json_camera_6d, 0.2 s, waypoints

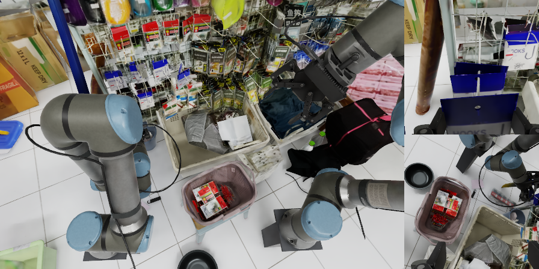R 191 -65 558, -52 47 72, -67 -75 1, 87. L -327 -15 1035, -34 -43 83, 92 -33 21, 71. Camera 1367, 1 -51 -86
{"right": {"position": [0.191, -0.065, 0.558], "rotation": [-0.539, 0.473, -0.697, -0.666, -0.746, 0.009], "gripper": 0.087}, "left": {"position": [-0.327, -0.015, 1.035], "rotation": [-0.181, -0.841, -0.509, 0.922, -0.326, 0.210], "gripper": 0.071}}

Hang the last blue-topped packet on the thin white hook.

{"right": {"position": [0.191, -0.065, 0.557], "rotation": [-0.538, 0.477, -0.695, -0.663, -0.748, 0.000], "gripper": 0.088}, "left": {"position": [-0.329, -0.019, 1.040], "rotation": [-0.183, -0.842, -0.507, 0.921, -0.327, 0.211], "gripper": 0.054}}
